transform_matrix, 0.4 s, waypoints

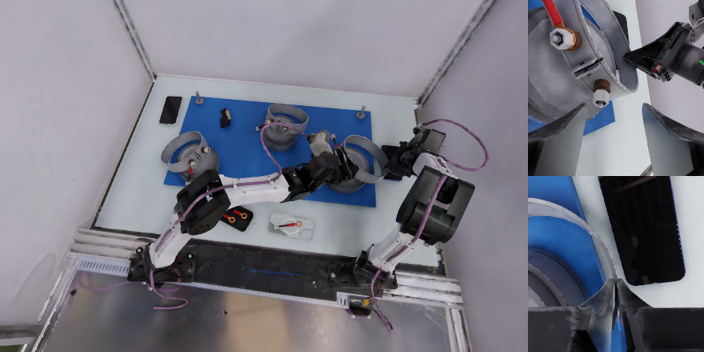R 364 -434 58, 59 1 -81, -37 -89 -28, 5. L 303 -260 145, 67 -64 -37, -22 -65 73, 58. Camera -149 -25 937, 47 3 -88, 3 -100 -1
right matrix: 0.719 -0.368 0.590 0.364 -0.463 -0.886 0.011 -0.434 0.519 -0.281 -0.808 0.058; gripper: 0.005
left matrix: 0.710 -0.216 0.670 0.303 0.408 -0.650 -0.642 -0.260 0.574 0.729 -0.373 0.145; gripper: 0.058

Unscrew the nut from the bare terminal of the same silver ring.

right matrix: 0.729 -0.360 0.582 0.362 -0.465 -0.884 0.036 -0.430 0.502 -0.297 -0.812 0.057; gripper: 0.000
left matrix: 0.577 -0.462 0.674 0.303 0.109 -0.774 -0.624 -0.261 0.810 0.433 -0.396 0.125
